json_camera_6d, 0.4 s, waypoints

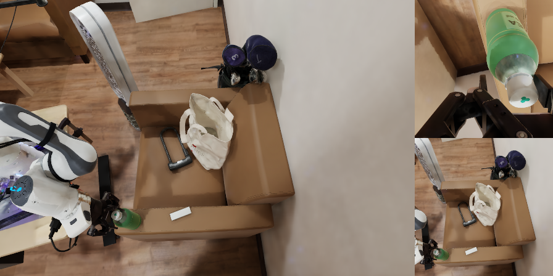R -318 287 828, 36 48 80, 22 -88 43, 57. Camera 1054, 0 -45 -89
{"arm": {"position": [-0.318, 0.287, 0.828], "rotation": [-0.906, -0.021, 0.423, 0.219, -0.877, 0.427], "gripper": 0.057}}

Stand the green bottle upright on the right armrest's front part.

{"arm": {"position": [-0.318, 0.284, 0.827], "rotation": [-0.905, -0.020, 0.426, 0.218, -0.881, 0.421], "gripper": 0.058}}
